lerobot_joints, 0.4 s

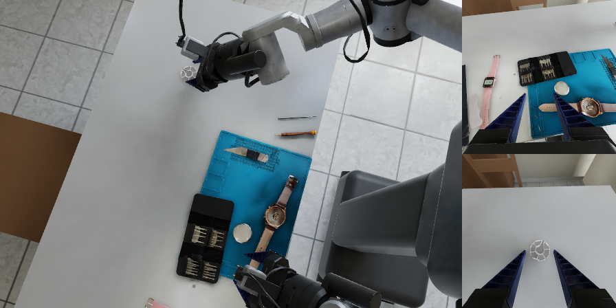R joints -60 -40 58 -64 -33 43 -37, 621 -220 24, 71 1 -71, 1 -100 0, 60. L joints -32 82 -64 -143 5 63 3, 352 227 85, 70 -10 -71, -14 -99 0, 60. Camera 395 175 972, 6 -21 -98, -96 -28 0
{"right_j1.pos": -60.5, "right_j2.pos": -40.4, "right_j3.pos": 58.0, "right_j4.pos": -64.2, "right_j5.pos": -33.4, "right_j6.pos": 43.0, "right_j7.pos": -37.2, "right_grip.pos": 58, "left_j1.pos": -32.3, "left_j2.pos": 81.6, "left_j3.pos": -63.5, "left_j4.pos": -143.1, "left_j5.pos": 4.8, "left_j6.pos": 62.9, "left_j7.pos": 2.8, "left_grip.pos": 58}

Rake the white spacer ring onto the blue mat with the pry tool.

{"right_j1.pos": -60.6, "right_j2.pos": -37.9, "right_j3.pos": 58.5, "right_j4.pos": -59.1, "right_j5.pos": -33.4, "right_j6.pos": 40.2, "right_j7.pos": -38.3, "right_grip.pos": 58, "left_j1.pos": -32.3, "left_j2.pos": 81.6, "left_j3.pos": -63.5, "left_j4.pos": -143.1, "left_j5.pos": 4.8, "left_j6.pos": 62.9, "left_j7.pos": 2.8, "left_grip.pos": 58}
